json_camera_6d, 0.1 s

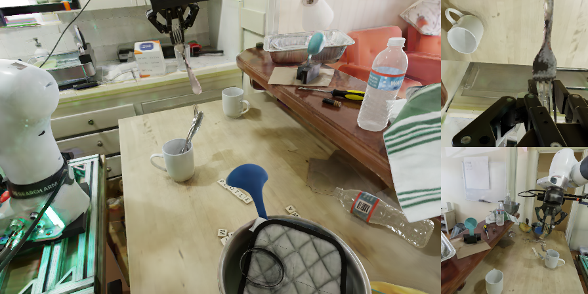R -120 -303 735, 0 51 86, -94 29 -18, 25. Camera 496, -5 -82 -57
{"arm": {"position": [-0.120, -0.303, 0.735], "rotation": [0.339, 0.811, -0.477, -0.941, 0.289, -0.176], "gripper": 0.025}}

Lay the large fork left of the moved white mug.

{"arm": {"position": [-0.111, -0.342, 0.774], "rotation": [0.653, 0.569, -0.499, -0.757, 0.516, -0.401], "gripper": 0.000}}
